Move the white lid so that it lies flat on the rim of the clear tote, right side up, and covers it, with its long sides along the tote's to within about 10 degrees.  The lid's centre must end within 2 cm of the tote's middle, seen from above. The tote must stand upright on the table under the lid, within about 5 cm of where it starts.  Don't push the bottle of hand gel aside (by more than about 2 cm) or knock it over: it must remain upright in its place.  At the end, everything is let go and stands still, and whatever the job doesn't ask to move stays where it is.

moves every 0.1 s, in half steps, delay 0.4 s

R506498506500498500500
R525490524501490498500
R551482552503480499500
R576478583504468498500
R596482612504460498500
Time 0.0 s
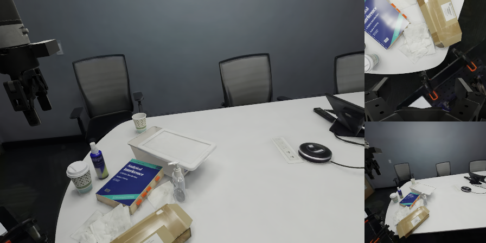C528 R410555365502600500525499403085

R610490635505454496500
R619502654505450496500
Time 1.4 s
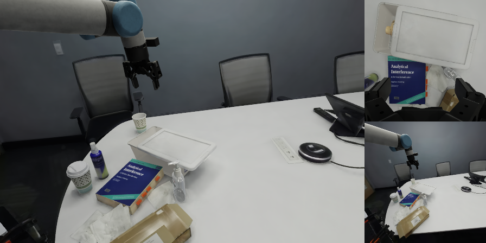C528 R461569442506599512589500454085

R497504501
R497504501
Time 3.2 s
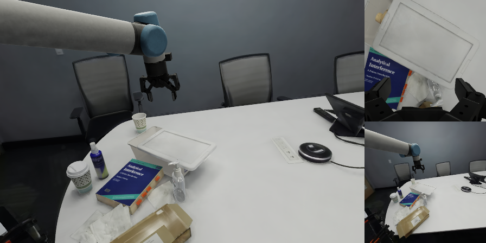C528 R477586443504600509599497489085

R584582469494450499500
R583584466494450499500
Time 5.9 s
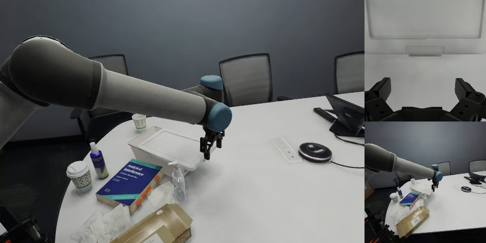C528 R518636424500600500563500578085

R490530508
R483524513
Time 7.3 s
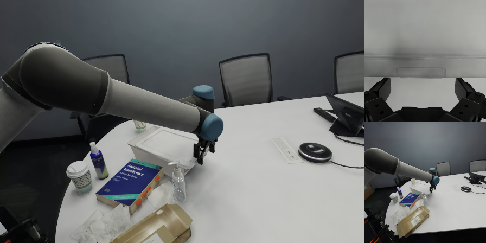C528 R512646431500600501562500578085

R479498520
R479498520
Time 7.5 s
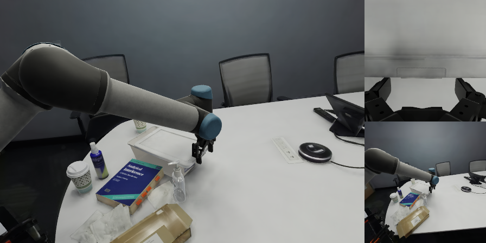C528 R510646432500600501562500579085

R478498522
R479496520
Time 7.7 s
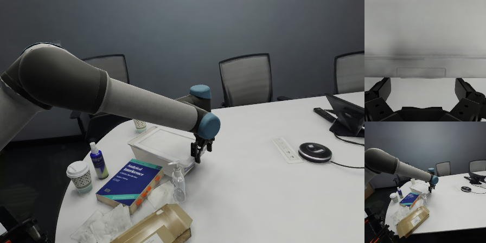C528 R508646434500600501562500579085

R479496520
R476496520500498500500
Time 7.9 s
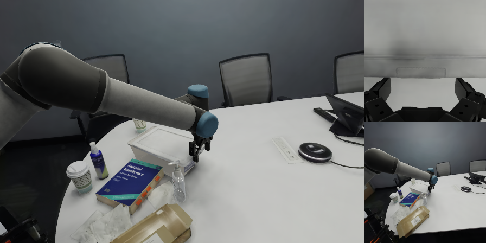C528 R507646435500600501561500579085

R479496520
R478496517
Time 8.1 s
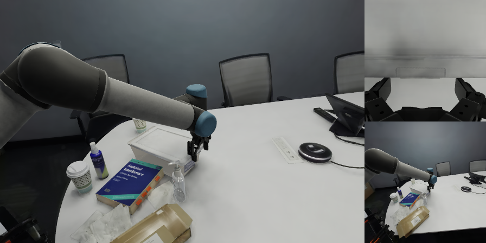C528 R505646437500600501561500579085

R476494520
R478494517
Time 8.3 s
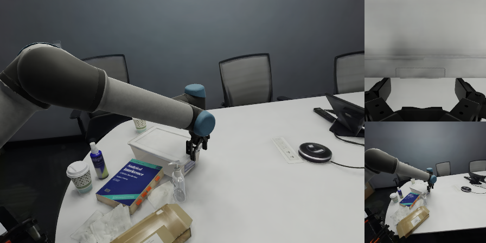C528 R504646439500600500561500579085

R486494512
R490494508
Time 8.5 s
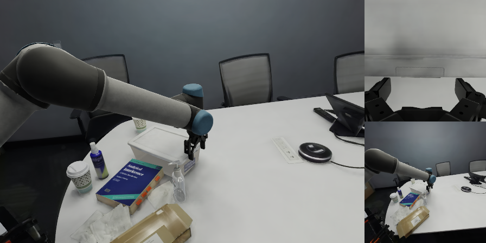C528 R503646440500600500561500579085

R490494508
R490494508
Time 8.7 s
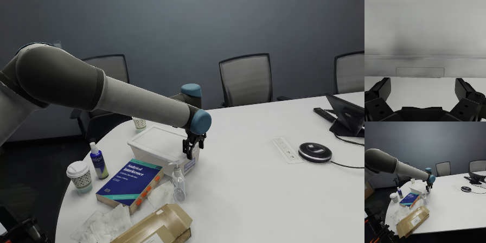C528 R501646441500600500561500579085

R496490502
R501488498
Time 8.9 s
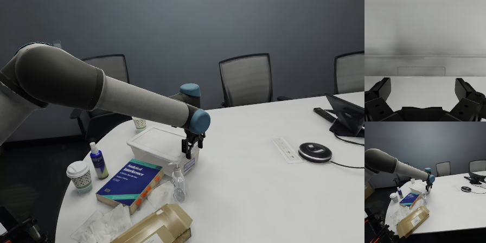C528 R500647441500600500561500579085

R509470494
R512454491
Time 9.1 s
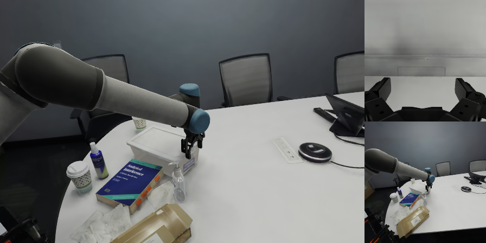C528 R500647442500600500561500579085

R512418491
R510396492
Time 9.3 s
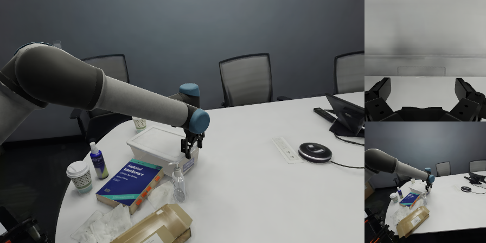C528 R500646442500600500561500579085

R506378494
R505374496
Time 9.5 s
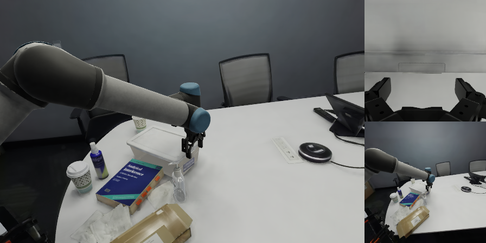C528 R501644441500600500561500579085

R503416499
R503458499
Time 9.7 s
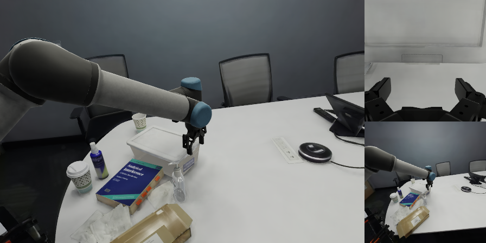C528 R502638440500600500561500579085

R500492500
R500492500
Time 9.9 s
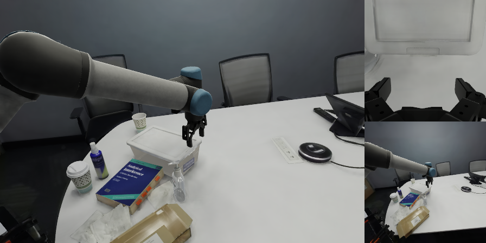C528 R503628439500600500561500579085

R500492500
R500494500
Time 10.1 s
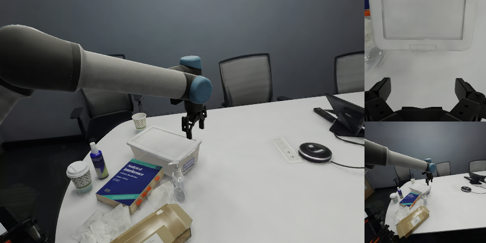C528 R503620439500600500561500579085

hold
hold
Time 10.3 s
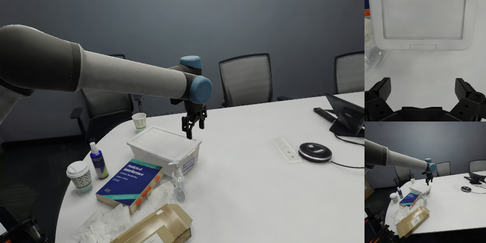C528 R503620439500600500561500579085

hold
hold
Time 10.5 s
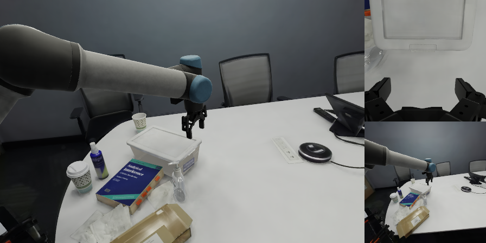C528 R503620439500600500561500579085

hold
hold
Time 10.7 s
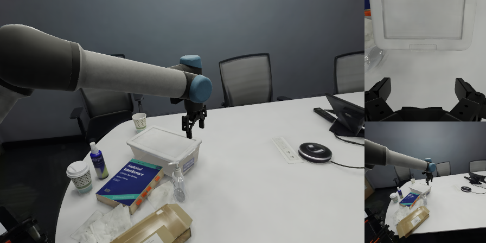C528 R503620439500600500561500579085

hold
hold
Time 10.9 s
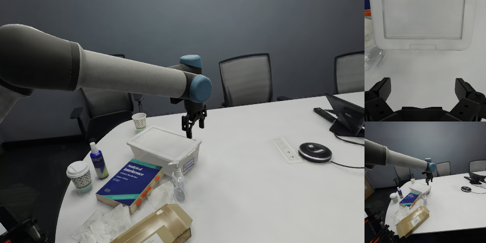C528 R503620439500600500561500579085

hold
hold
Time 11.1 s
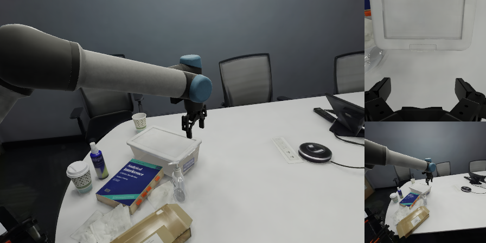C528 R503620439500600500561500579085

hold
hold
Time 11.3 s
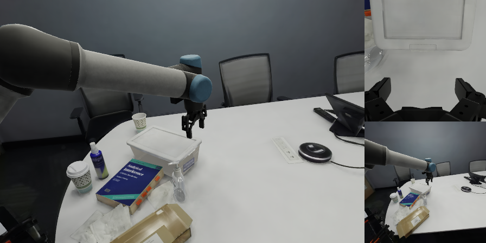C528 R503620439500600500561500579085

hold
hold
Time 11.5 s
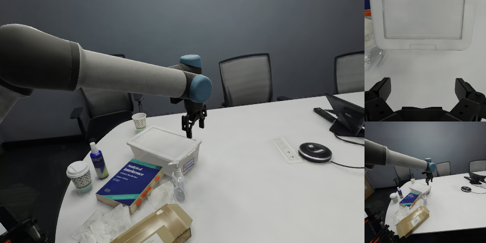C528 R503620439500600500561500579085

hold
hold
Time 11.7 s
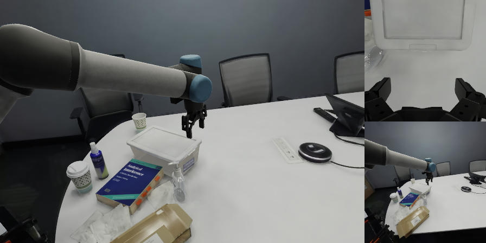C528 R503619439500600500561500579085

done
